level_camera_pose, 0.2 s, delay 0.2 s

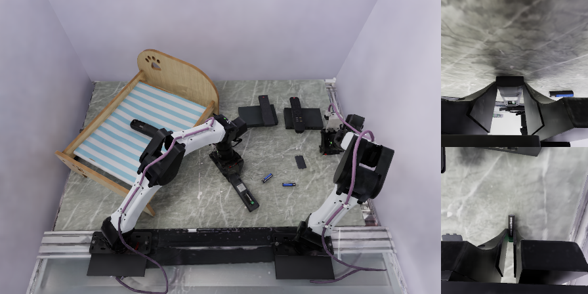R 433 939 537, -6 83 55, 99 0 11, 9. L 61 941 421, 13 97 -19, 86 -1 52, 41. Camera 958, 1 86 50, 100 -2 0
R608735384494583555599500511009 L515735355513597481586499552041

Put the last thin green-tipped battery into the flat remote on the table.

R608727384495584554599500511000 L515735355513597481586499552000
